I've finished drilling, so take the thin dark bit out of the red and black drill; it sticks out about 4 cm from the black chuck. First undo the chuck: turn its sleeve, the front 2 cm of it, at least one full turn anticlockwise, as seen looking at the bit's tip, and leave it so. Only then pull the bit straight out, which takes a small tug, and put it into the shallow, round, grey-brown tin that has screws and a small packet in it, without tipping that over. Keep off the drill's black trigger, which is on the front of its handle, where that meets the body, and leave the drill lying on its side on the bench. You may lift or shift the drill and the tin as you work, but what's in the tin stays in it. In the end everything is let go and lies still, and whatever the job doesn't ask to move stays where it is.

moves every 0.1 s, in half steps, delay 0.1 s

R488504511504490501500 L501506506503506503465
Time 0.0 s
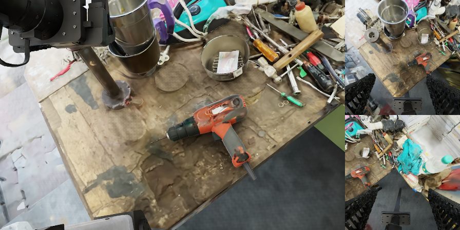C559 R585570313503586551600501492094 L450573327504587549599501490094

R477508522511478501500 L502512510506512507465
R449528536516458504500 L507536511505524511481
R423540545523442509500 L509548512508532516500
R405546547527430510500 L514556507511538520500
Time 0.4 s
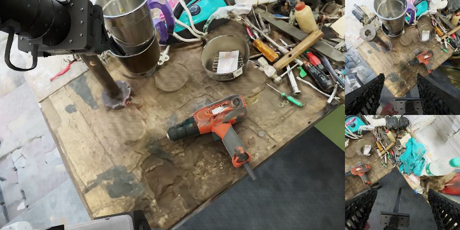C559 R582576315497587550600502501094 L450580327505589545599502485061

R399546549530426511500 L518554508513542519500
R398546551530424513500 L518552508514544521500
R398546551530424513500 L518554512514544521500
R397548549531424515500 L519560512514544521500
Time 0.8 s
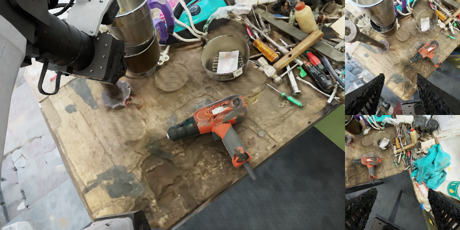C559 R569588319476584549594507534094 L452593325507591541594508467060

R397552549529424515500 L519560512513544519500
R397560549527424516500 L518558512513544519500
R396562545525424518500 L516556514513544519500
R395562541525424518500 L518558514513544519500
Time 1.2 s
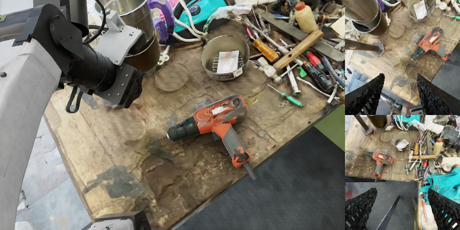C559 R557599324457579544578509561094 L454606324508592538586513451060

R396562537523424519500 L518560514513544519500
R395564533524424521500 L519560516513544519500
R396566529522424521500 L519562518513542519500
R398566522520424522500 L519564518511542520500
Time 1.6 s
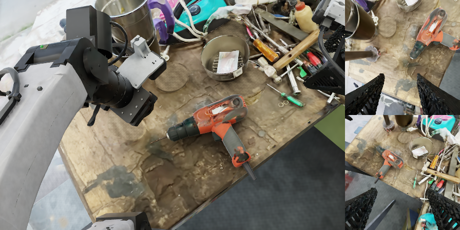C559 R541614330438574526548509588094 L457621323508593536571520433060

R398562522518424522500 L519570518509542520500
R400552528519426524500 L519574518507542519500
R402548527519426526500 L519576516507542519500
R404550521513428528500 L518576514506542517500
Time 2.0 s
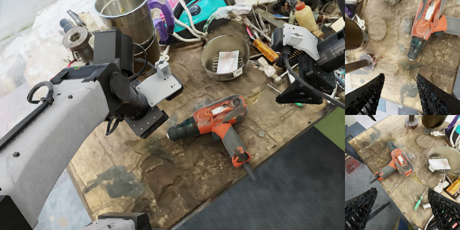C559 R529628333429570506517509598094 L459632323507594534557524422060

R408552511506432525500 L518574514504540517500
R420546502502442522500 L517566510503536514500
R432538493497452519500 L516556506501530512500
R449520488492466517500 L511540501500522508500
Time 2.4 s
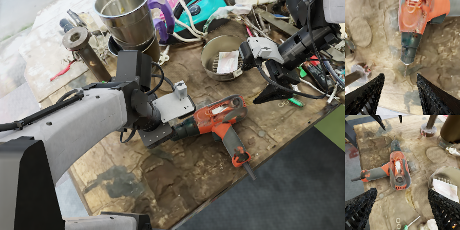C559 R515641342426566486480498598094 L461646322506595530538525411060

R463510491489478513500 L508528498500516506500
R479498481487488512500 L506516499501510504500
R485492475484494510500 L506508499500508502500
R489490472482496509500 L504506499500506502500
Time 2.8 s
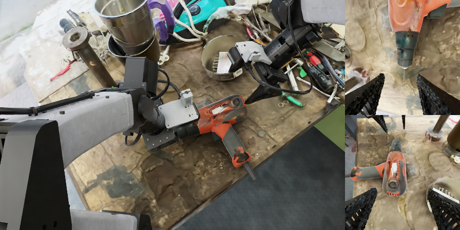C559 R510645344426565480469494595094 L462650322505596529532526409060

R489490474482498509500 L503506497
R489490474482498509500 L503506495
R489492474482498509500 L502506493
R490494478484498508500 L502506493
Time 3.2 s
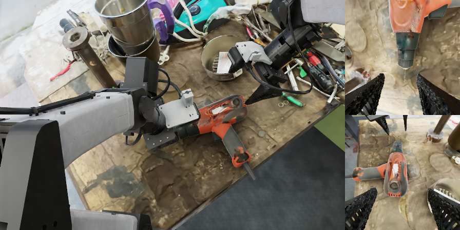C559 R510644343426564479469495595094 L462650322505595530531527409060

R493496481487498505500 L501504498
R497496486492500502500
R500496492
hold
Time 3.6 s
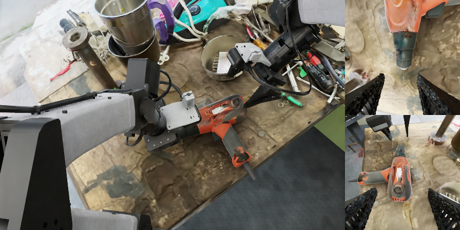C559 R509644341424560474468500595094 L462651321505596529530526408060

hold
hold
R496508501502500500500 L498496517515498502500
R492518502504500501500 L496492534528494505500
R485536498 L500488541550492510500
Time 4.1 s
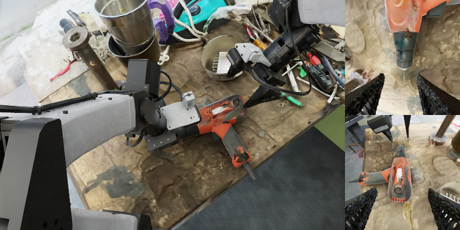C559 R509643341424560474468500595094 L462652322505595530529528408060

R482554494506500500500 L503478551569492513500
R481566499506502500500 L508480546579492511500
R485574504506502500500 L509476549583490508500
R488574509504504501500 L505484550567490503500
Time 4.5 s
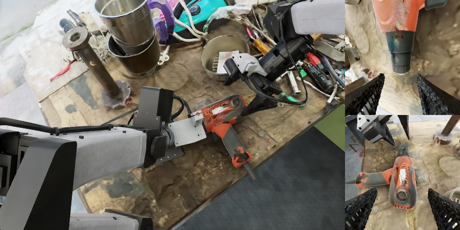C559 R506649338425560473466500594094 L463657320498587550522549416060

R492570508 L505492552552492501500
R493552506502504500500 L501496551537490499500
R495540503 L501498545528494497500
R495526505 L501492535522494496500
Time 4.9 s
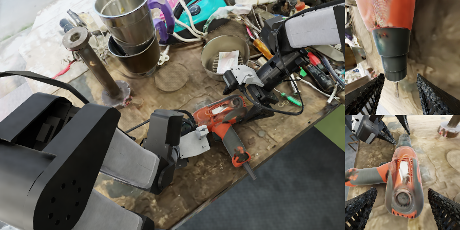C559 R506657337425560472466501594094 L463663322494578562519562424060

R498522507 L498494523514496498500
R498518507 L497490519512496499500
R498518507 L498490517510496498500
R500518506 L498488515508496498500
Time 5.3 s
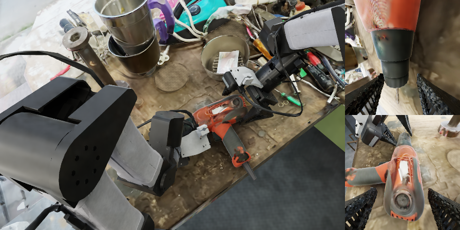C559 R505658337425560473466500594094 L463664323494576565520564426060

R500518506 L497488513508496498500
R499516504 L497490511506496499500
R499512502 L497490511508496498500
R499506502 L497490511506496499500
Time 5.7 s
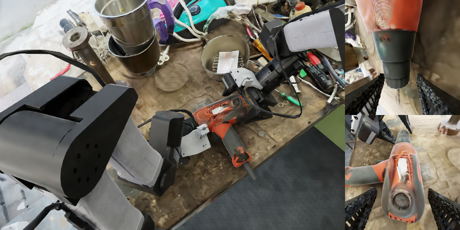C559 R505660337425560474467500594094 L463664324494575565520565427060

L498492509
L499496504
L501496504
L501496504
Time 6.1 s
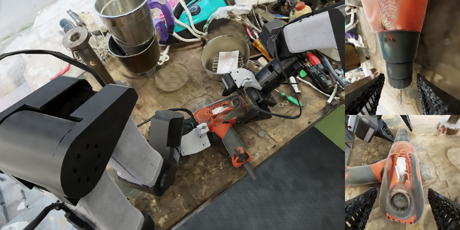C559 R505660338424560475468499595094 L463663325494574566521566428060

L501496504
L501496504
L501496504
L501496504
L501496504
L503496503
L503496503
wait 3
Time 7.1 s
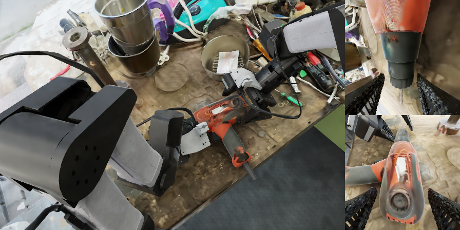C559 R505660338424560475467499595094 L463663325494574567521567429060

hold
R501500498498500500462 L500504500500500500464
R501500498498500500462 L500506502500500500464
R501500498498500500480 L498512492494500501481
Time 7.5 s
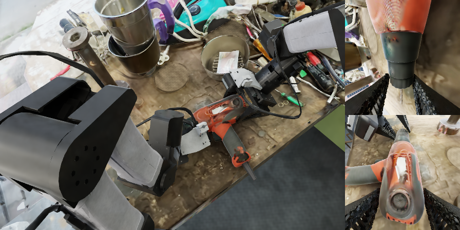C559 R505660338424560475467499595077 L463663325494574567521567429043

R503500495498500500489 L496520485488500503487
R503500495498500500489 L499524482481502499487
R501500496498500500489 L503526481474504496487
R501500496 L502532460450504490490
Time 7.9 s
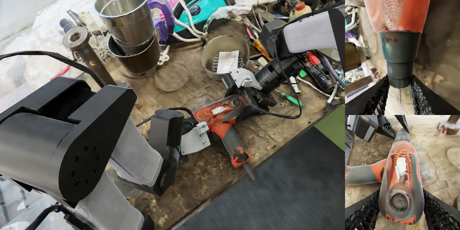C559 R505660338424560475468499595069 L463663325494575566522566428038

R501500496 L501536440431504487490
R501500496 L505534422410506478490
R501500496 L509532407394506474490
R501498496 L513520406386506467490
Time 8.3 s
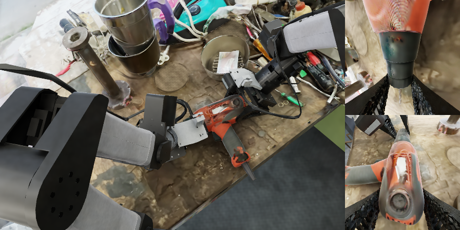C559 R505660338424560475468499595069 L463663324500588547526546415038

L515506405381506463490
L517496413382506460490
L519484421384504458490
L518474427384502458490
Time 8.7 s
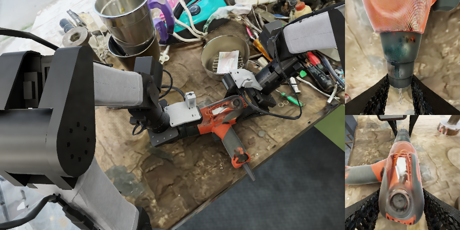C559 R505660338424560474467499594069 L463662322513599504529500404038

L520464433383500456490
L519458439383500456490
L519450446386498457490
L517454454395498463490
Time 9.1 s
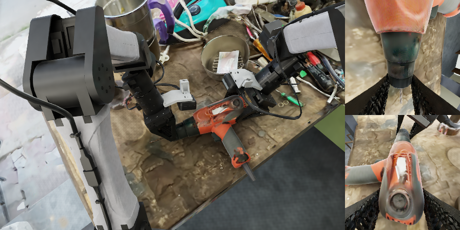C559 R505660338424560474467499595069 L464661322528586457525451417038

L513458464405496467490
L511480479436494477490
R501500496 L506504490461492485490
R501500496 L506502490477492491490
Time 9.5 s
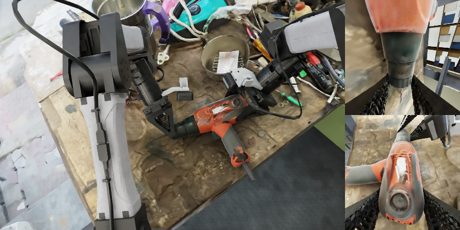C559 R505660338424559475469500595069 L464661322535564432518424437038

L506500490482492494490
L506500490484492494490
L506500490486492493490
L506502490486492493490
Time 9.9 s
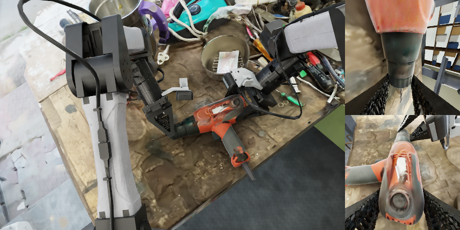C559 R505660338424560475469500595069 L464661322535562430517422439038

L506502490486492495490
L506500490488492495490
L506500492491494496490
L506500492491494496490
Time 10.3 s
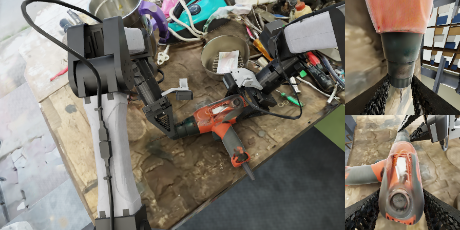C559 R505660338424560475468499595069 L464661322536560429516421441038

L506500492493494498490
L504500493495494497490
L504500493496494499490
L505500495496494499490
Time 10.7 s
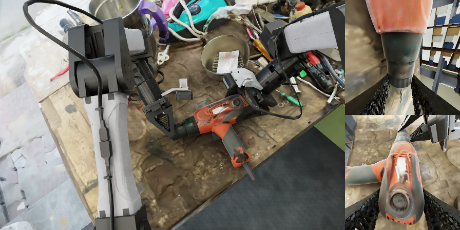C559 R505660338424560475468499595069 L464661322537558428516419443038

L505500495496496499490
L505500495
L505500495
L505500495
L505500495
L503500497
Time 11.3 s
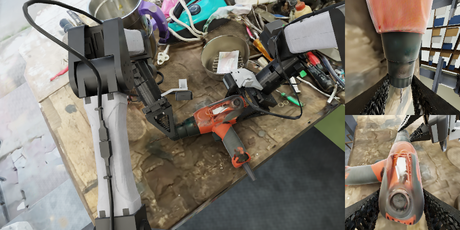C559 R505660338424560474468499595069 L464661321538557428516419444038

hold
hold
hold
L502500500500498502521
L500500500500498502521
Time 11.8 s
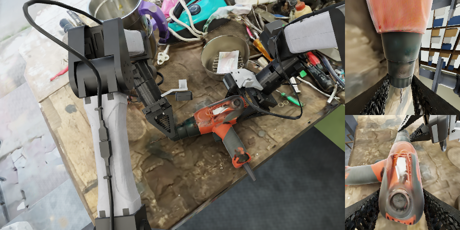C559 R505660337424560474467499595069 L464661321539557428517418445040

L500496498502504500516
L492492492502514500500
L484492494506516499500
L481492499510518499500
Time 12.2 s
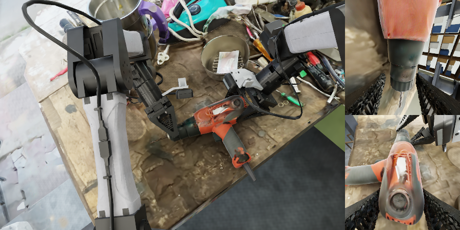C559 R505660337424560474467499595069 L466661322544557430522418447057

L470496512527518508500
L458502523541518516500
L450500548578516530500
L445498574612516543500
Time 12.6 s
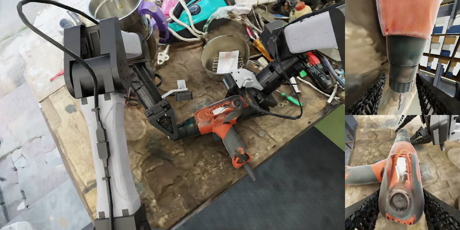C559 R505660337424560474467499595069 L466662321544560433524421444057

L450482585633516550500
L458468593642516554500
L466464591640512555500
L475460587638510555500
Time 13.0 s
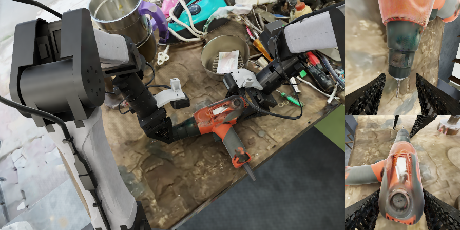C559 R505660337424560474467499595069 L462660321530591472536462415057

L477452588640504555500
L476440591644500554500
L475432589639498551500
L477426587632496549500
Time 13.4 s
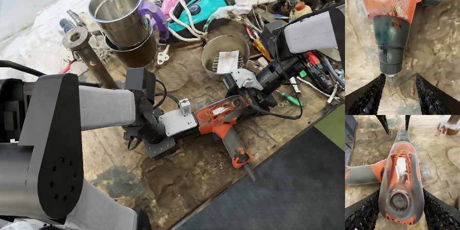C559 R505660337424560474467499595069 L462661317513598515536510407057

L481424586616496542500
L486422582606494535500
L495426586585496524500
L502436586567496518500
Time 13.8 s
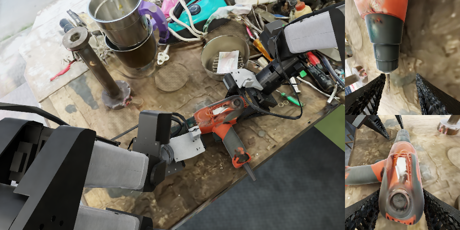C559 R505660337424560474467499595069 L461663316499584555527553420057

L505450583549498512500
L508464572535500509500
L509472558525502510500
L511482549518504512500
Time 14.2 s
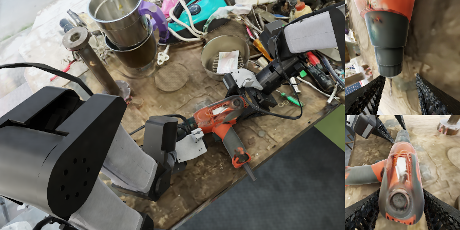C559 R505660337424559474467500595069 L461665320495578562527561425057

L509480543515506511500
L508480539513506511500
L504480532511506512500
L504480530511506512500
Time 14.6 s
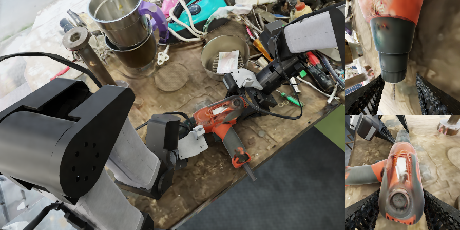C559 R505660337424559474467500595069 L462665322495577564527563427057

L504480530511506512500
L504480530511506512500
L504480530511506512500
L504480530511506512500
L504480530511506512500
L504480530511506512500
L504480530511506512500
L504480530511506512500
L504480530511506512500
L505476528511506512500
L508472523511506512500
L508472523511506512500
L508470523511506512500
L506472525511508510500
L507474527511508510500
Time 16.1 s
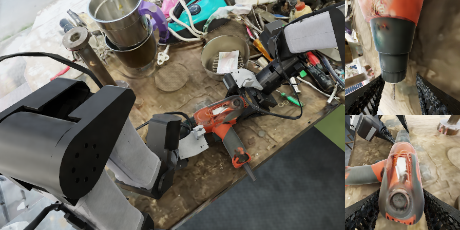C559 R505660337424559474467499595069 L462665322494577564527563427057

L507474529513508511500
L507472529513508511500
L507474527513508509500
L507474527511508512500
L506474525511508512500
L506476525511508510500
L506476525512506507500
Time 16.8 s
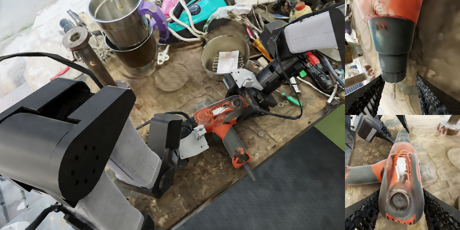C559 R505660337424560474467499595069 L461665322492577563525563426057

L506476525511506503500
L508476525513504501500
L505480521510500499500
L496490509506496499500
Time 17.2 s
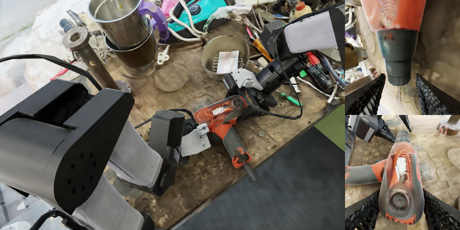C559 R505660337424560474467499595069 L463663324493576565521565427057

L491496504504494499500
L493496504504494499500
L493496504504496499500
L494498501
L496498501
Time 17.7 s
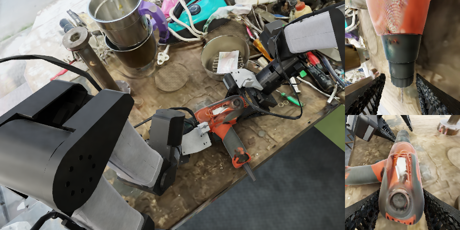C559 R505660337424560474467499595069 L463662325494575566520566428057

L495502497
L495504495
L495504495
L496506493
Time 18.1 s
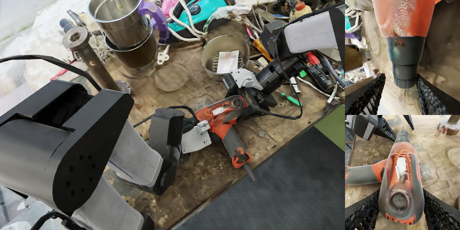C559 R505660337424560474467499595069 L464661326495573568521567429057

L496506493
L496506493
L496506493
L499506494
L499504496
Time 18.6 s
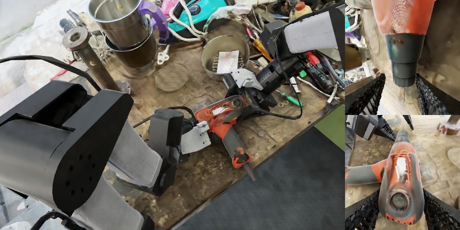C559 R505660337424560474468500595069 L463661325494573568521567429057

hold
hold
L499508502500500500467
L496514507502502500467
L493518498496500501481
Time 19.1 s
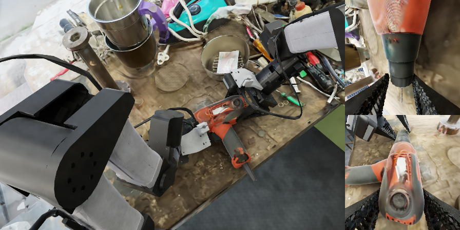C559 R505660337424560474468500595069 L463662325495574567521567428041

L489520490488498503486
L495522487478500502486
L500524485471500499486
L500528467451502494490
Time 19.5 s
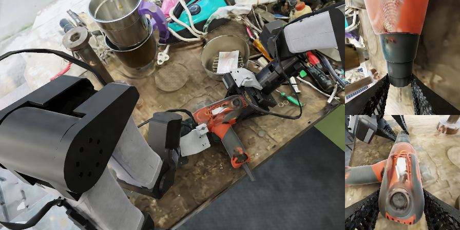C559 R505660337424560474469501595069 L463663325496574567522566428039

L501536448429502489490
L503534431407502483490
L506532412389504477490
R502504501 L512518410381506471490
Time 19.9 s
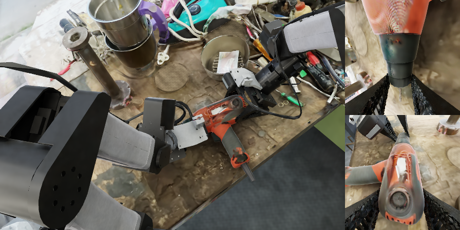C559 R505660337424559474468501595069 L463664324500585553525552418039

R502504501 L514502410379506465490
R502504501 L515490415379506463490
R502504501 L517478421381504463490
R502504501 L517466430383502462490
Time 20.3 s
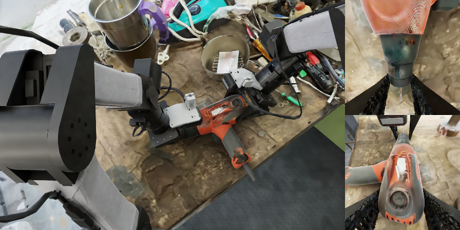C559 R505660337424559474467499594069 L464664323515599503528499404039

R502504501 L518456433385498462490
R502504501 L519448439383496462490
L519440446383494464490
L515444455391492470490
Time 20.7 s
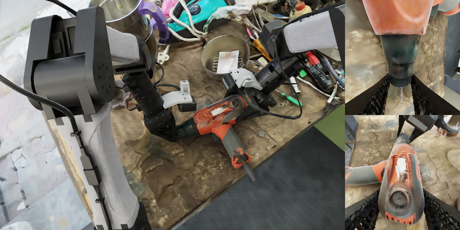C559 R505660337424559474467499594069 L464663322529586458521451415039

L514446465401492476490
L510468481432490486490
L506490499460488496490
L506490499476488502490
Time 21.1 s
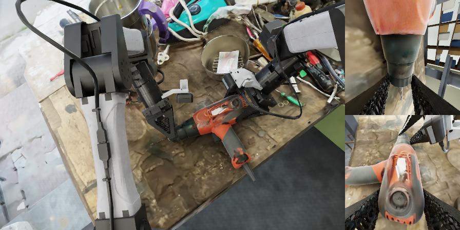C559 R505660337424559474467499594069 L464662322536563431513424437039

L506490499482486503490
L506490499485486504490
L508490498486486503490
L508490498486486503490
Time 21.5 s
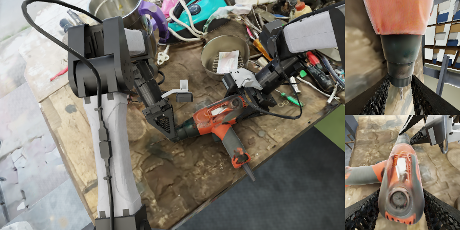C559 R505660337424559474467499594069 L464662322536561429512422439039

L508490498486486503490
L506490499486486503490
L506490499489488505490
L506492499491488504490
L506492499491488504490
